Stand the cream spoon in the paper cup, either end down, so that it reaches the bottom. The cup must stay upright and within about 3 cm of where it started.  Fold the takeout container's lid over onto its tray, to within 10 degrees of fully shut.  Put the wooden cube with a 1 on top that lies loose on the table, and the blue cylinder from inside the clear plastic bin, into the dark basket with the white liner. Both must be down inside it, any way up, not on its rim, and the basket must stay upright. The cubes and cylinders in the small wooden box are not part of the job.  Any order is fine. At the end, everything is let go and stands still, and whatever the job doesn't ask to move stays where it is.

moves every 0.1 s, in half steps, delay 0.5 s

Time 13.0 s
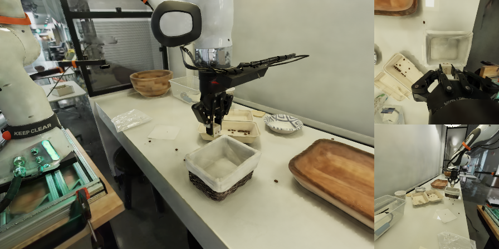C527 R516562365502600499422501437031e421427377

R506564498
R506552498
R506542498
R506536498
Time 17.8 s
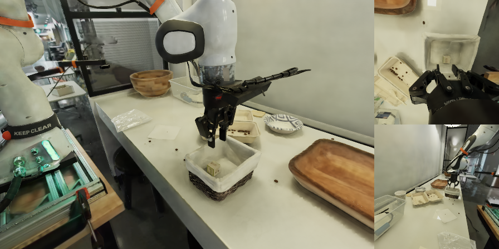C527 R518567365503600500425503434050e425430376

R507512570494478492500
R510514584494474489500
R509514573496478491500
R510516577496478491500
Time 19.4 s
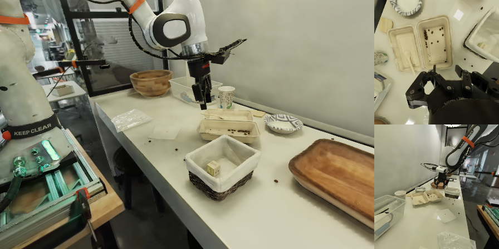C527 R515561414517598498465504406065e417426387

R527526587496476491500
R527526594494474489500
R526526583497480492500
R524526577497482492500
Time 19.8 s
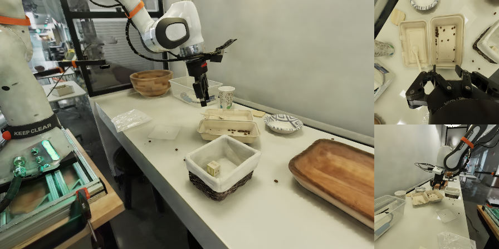C527 R516562426521598499477504403065e418427390

R524526567497484492500
R525524561497484492500
R523522555498486494500
R523522548498488494500
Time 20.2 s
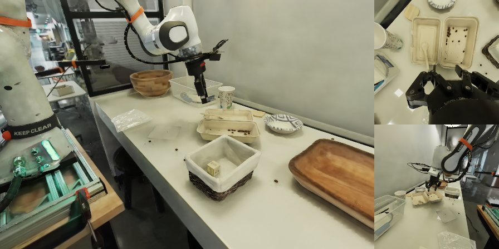C527 R516564437525597499488503401065e420429394

R522520541498490494500
R520520537496490495500
R519520536498492497500
R519518536499492496500
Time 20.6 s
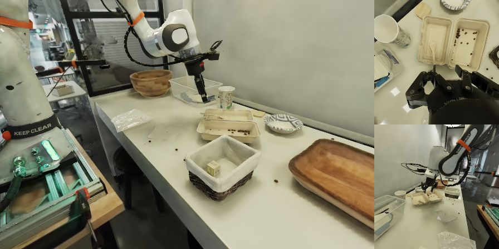C527 R517565446528596501496502400065e422431398

R518518534499492496500
R517518530498494497500
R517518523498494497500
R517518520
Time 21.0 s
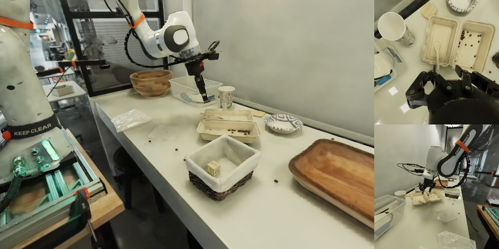C527 R518565450529596501501501400065e423433400

R516518515
R515518514
R515516514
R514516512
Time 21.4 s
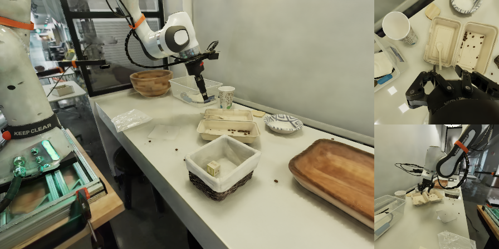C527 R518566452530595502503501400065e423433401

R512512509
R508506504
R506502501
hold
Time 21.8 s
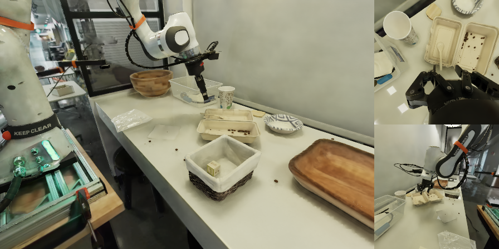C527 R518566453530595502504500400065e424434401

R499496498
R496496498
R496496498
R496496498
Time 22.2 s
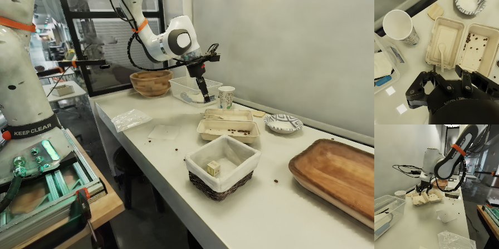C527 R520568455531595501505500400065e425436403

R496496498
R496496498
R496496498
R496496498
R502526499502500486479
R507554500503500473479
R502558499502500476483
R501578502500500480492
R508578504501500482500
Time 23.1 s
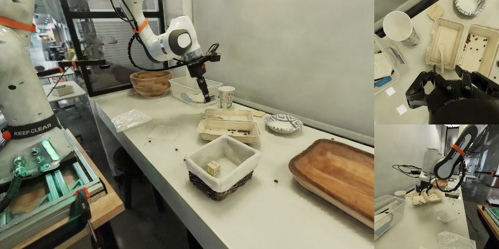C527 R521568455531595501505500400065e425436404

R515568504501500482500
R517564503499500486500
R518558504498500491500
R521548505
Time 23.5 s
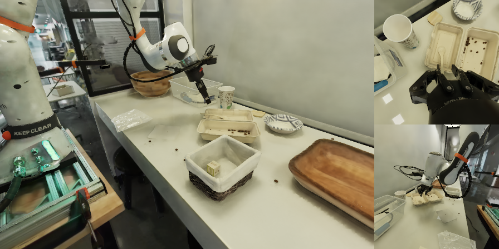C527 R521572454541591502505500400044e424438409

R522534503
R524528502
R521526502
R520528503
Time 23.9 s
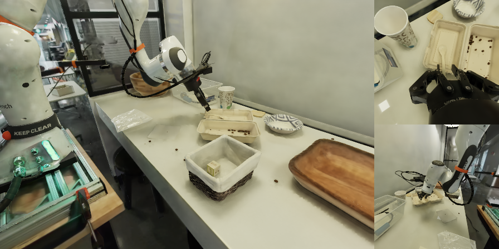C527 R521581454548588503504501400044e423445420

R518532504
R520534503
R518532501
R517526503
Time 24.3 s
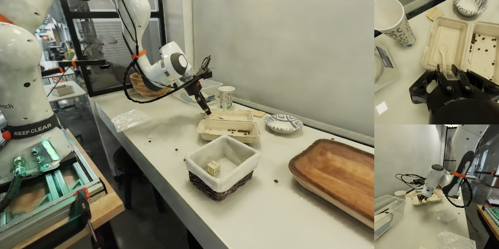C527 R522585455549587502504500400044e423449424

R516520501
R516516501
R513514500
R513514500
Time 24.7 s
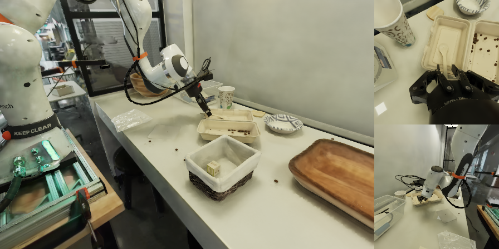C527 R523587455549587502505500400044e424451426

R512514499
R510512500
R506508501
R501504502
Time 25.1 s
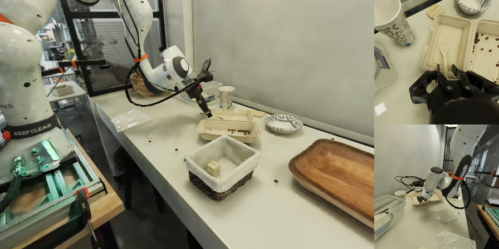C527 R523588455550587502505499400044e425453426

hold
R497498502
R497498502
R496498501
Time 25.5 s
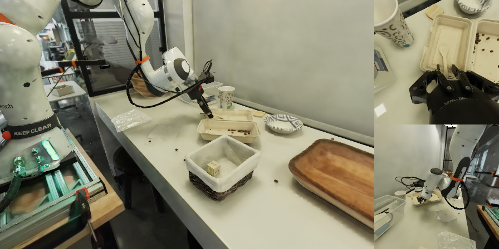C527 R525590455550586502504500400044e425454427

R497496500
R497496500
R499496498
R499496498
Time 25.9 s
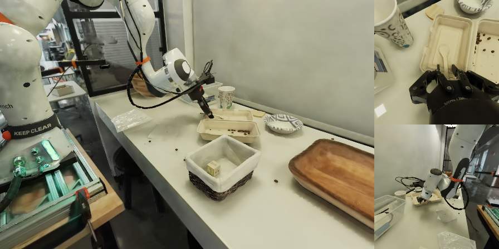C527 R525591455550586502504500400044e426455427

R499496498
R499496498500498500460
R497496500500498500460
R497496500500498500460
R497496500500500500469
R496498498500500500479
R496500498500500500488
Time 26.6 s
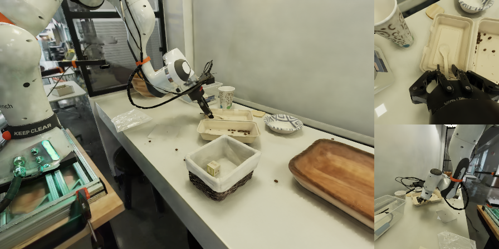C527 R525591455550587502504500400042e426455427

R495500496498500501489
R495500496498500501489
R496500498500500500489
hold
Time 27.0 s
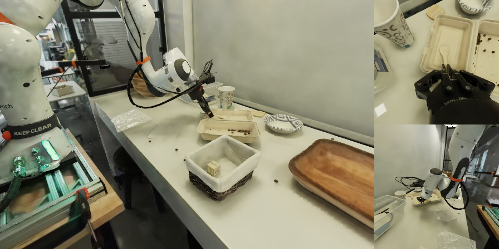C527 R526590455550586503505500400011e426455427

hold
hold
hold
R500462500505512504490
R501422502512522509490
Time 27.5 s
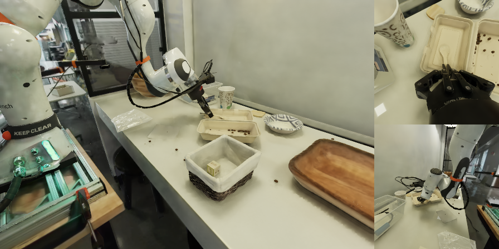C527 R525590455550587503505500400011e426455427

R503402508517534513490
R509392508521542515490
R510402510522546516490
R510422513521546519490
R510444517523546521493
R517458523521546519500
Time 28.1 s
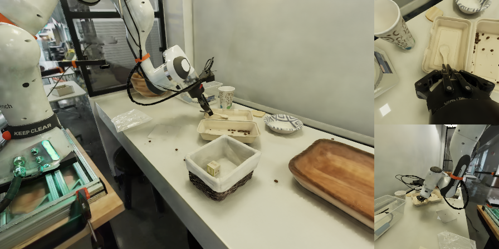C527 R525586456549587503499504400011e426451424

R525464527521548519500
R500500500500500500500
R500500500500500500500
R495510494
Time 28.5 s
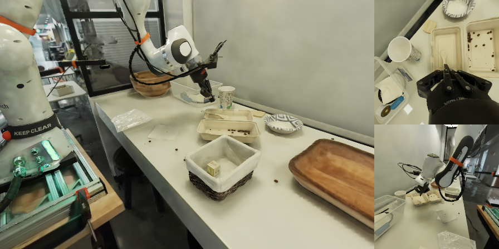C527 R527571459543590505476516404000e425441413

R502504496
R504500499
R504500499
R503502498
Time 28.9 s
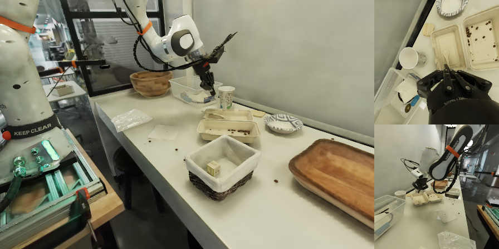C527 R528566462539592507463522410000e425439409

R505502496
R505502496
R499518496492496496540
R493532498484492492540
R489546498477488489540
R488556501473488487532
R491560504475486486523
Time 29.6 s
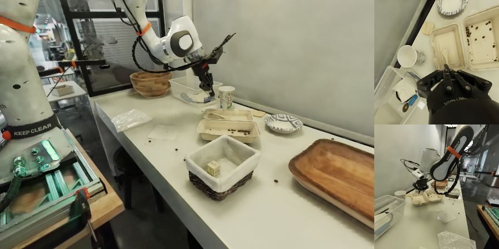C527 R527566461539592507464522409000e425439409

R494560505474486485514
R500560503477486485505
R507558502479488485500
R515554504484492489500
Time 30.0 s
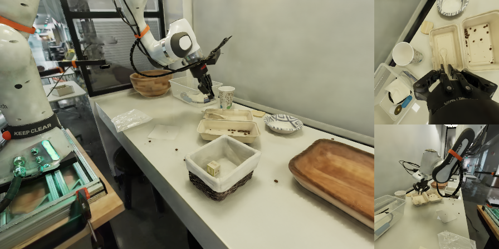C527 R526569460541591502469516406026e424440411

R525548504490494490500
R532540506493496490500
R533526508496498491500
R530522510498500491500
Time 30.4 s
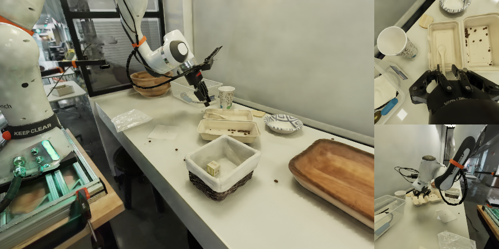C527 R522577460545589494477505403044e422444420

R528518511498500491500
R527518513498500491500
R526520511500500493500
R526522511500498493500e510532520
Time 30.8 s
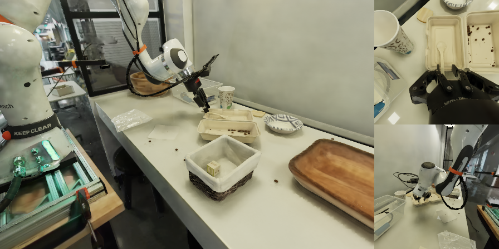C527 R522584459546588491480500402044e422449425

R526520511500498493500
R526516511498500494500
R526510508498500494500
R524506509500500493500
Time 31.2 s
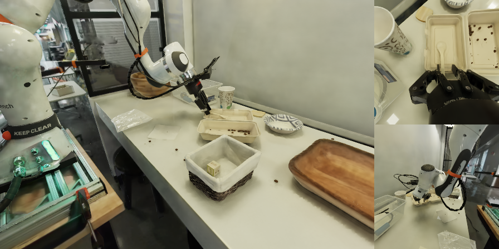C527 R523587458547588490480500402044e423451427

R523504508
R523504508
R522504509
R519504509
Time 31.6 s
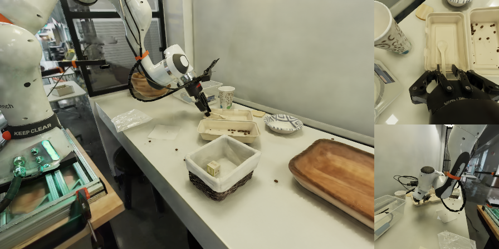C527 R523589459547588490480500402044e423453428

R512504506
R505502504
hold
hold
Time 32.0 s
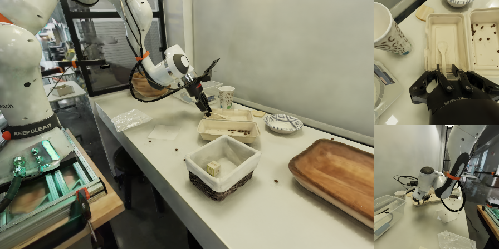C527 R524589459548587490480500402044e424454428

R497496500
hold
hold
hold
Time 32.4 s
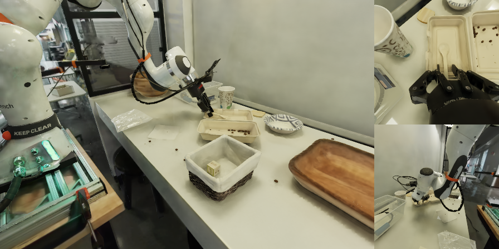C527 R526590460550586490480501402044e424456429

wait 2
R496498498
R496498498
R496498498500500503460
R496498498500500503460
R496498498500500503460
R496498498500500503469
R496500498500500503478
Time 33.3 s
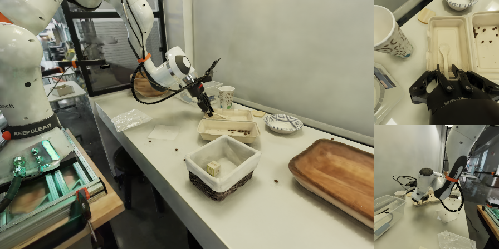C527 R526590460550586490480501402044e424456430

R496500498500500503488
R496500498500500503489
R498500497498500501489
R498500497498500501489
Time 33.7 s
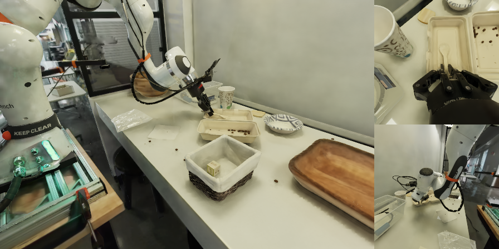C527 R526590460550586490480501402017e424456430

hold
hold
hold
hold
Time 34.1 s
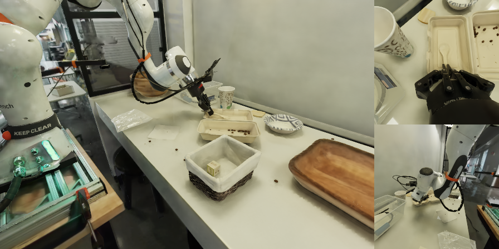C527 R526590460550586491480501402011e424456429

hold
hold
hold
hold
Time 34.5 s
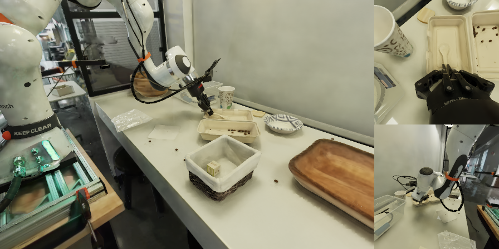C527 R526590460549586490480501402011e424455429

R500462500507510502490
R500426500512520506490
R503402508519530509490
R508390514526536511490
R509402518527540513490
R511420522528542514490
R515440527528544514490
R521452532528544511490
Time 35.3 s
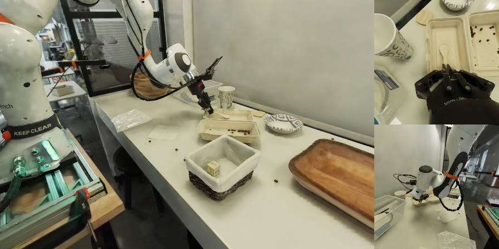C527 R527586460548587490474503403011e424452426

R528460534528546511490
R532462536528546511490
R535462537528550511490
R536462538528550511490
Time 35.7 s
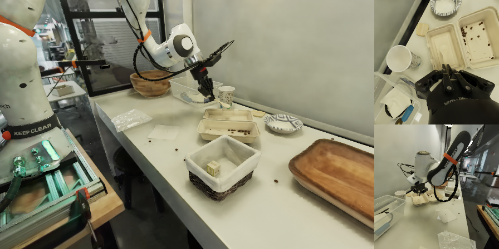C527 R528571462540591493455513412011e424443417

R536462538527552513490
R536462538527552513490
R539462539527552513490
R539462539528552511490
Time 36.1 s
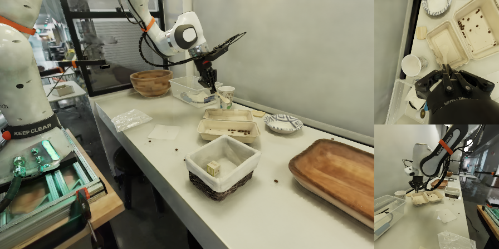C527 R530563466533595499437521425011e425441413

R540466538528552511490
R540468538527554513490
R541472539527554513490
R542474541527554513490
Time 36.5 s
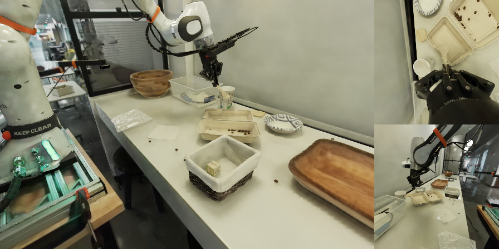C527 R533556471526596505420525445011e426441412

R546480543527552513490
R548486542528552514490
R550494545528552514490
R553498545526554515490
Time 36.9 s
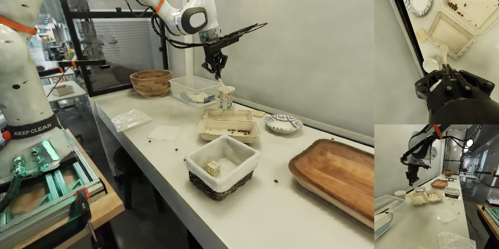C527 R536548476522597514409525468011e427441411

R554504547525554514490
R557510550525554514490
R556518548525550514490
R555522544521546512490e542556516
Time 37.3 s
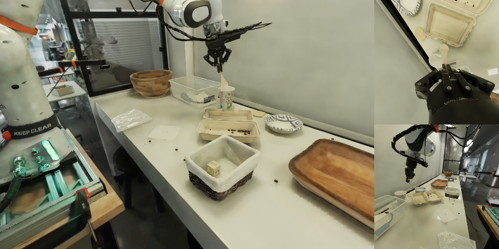C527 R539541481520595523403522494011e428442410

R553526538519540509490
R547524530514530505490
R546524526512526503490
R545524524511526502490
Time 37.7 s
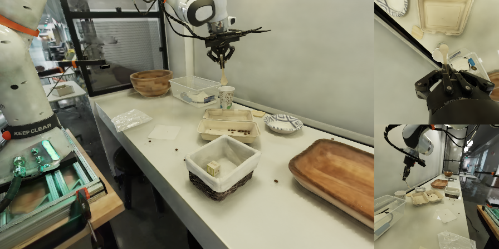C527 R543538487519593531403514519011e431445411

R545524527511526502490
R545524527511526502490
R545524527511526502490
R544524522510524500490
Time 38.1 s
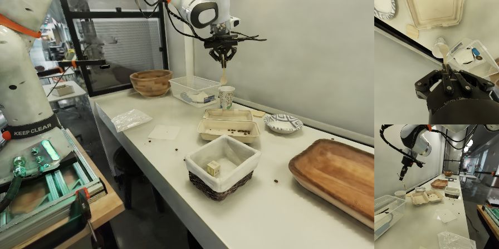C527 R546539491518591536406506534011e434448411

R539524516507520500490
R536524511504516499490
R533524511503512498490
R532522509502512496490
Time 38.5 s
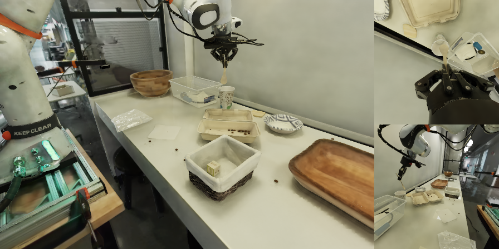C527 R547539493519590539409501541011e435450412

R529524509502510496490
R525524507500508497490
R518518504
R512508503
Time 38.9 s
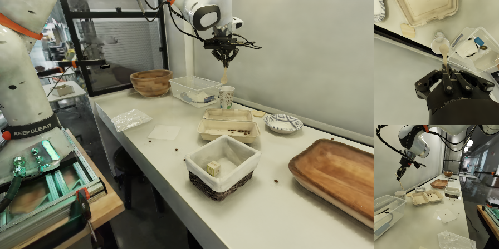C527 R549539495520589541411499545011e436451412

R506500501
R502494499
R499494496
R496496495
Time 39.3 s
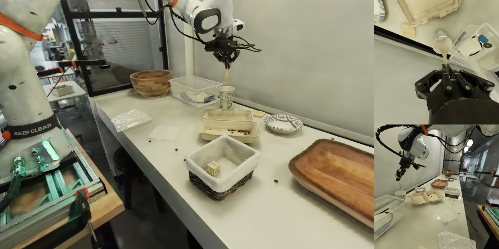C527 R551541496522589541413499549011e437453413

R494500495
R492500496
R490500497
R490500497
